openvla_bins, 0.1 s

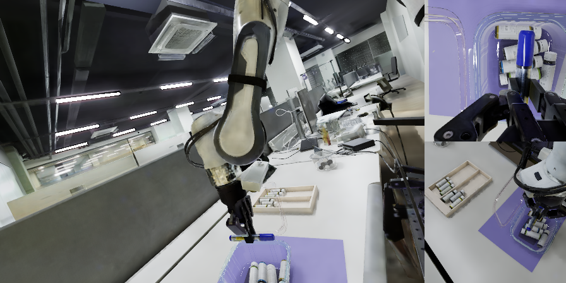R 103 255 474, 38 92 7, -44 25 -86, 16. Camera 434, -38 -92 -6

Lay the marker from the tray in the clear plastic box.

128 130 128 128 128 128 0
